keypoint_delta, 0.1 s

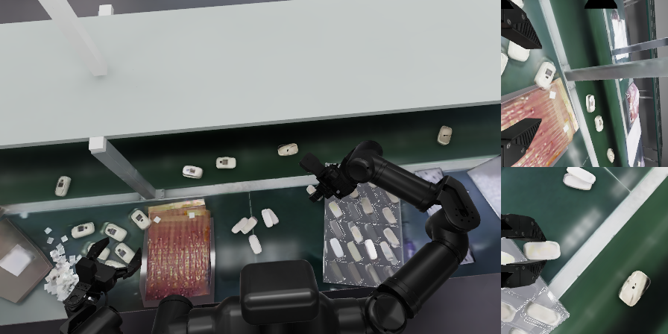R 233 1196 340, -12 99 7, 66 2 75, 30. L -421 1139 158, 23 56 80, 96 3 -29, 108. Camera 1265, -1 94 35, 100 1 0

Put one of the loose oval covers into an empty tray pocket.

R531504512512502512510502483
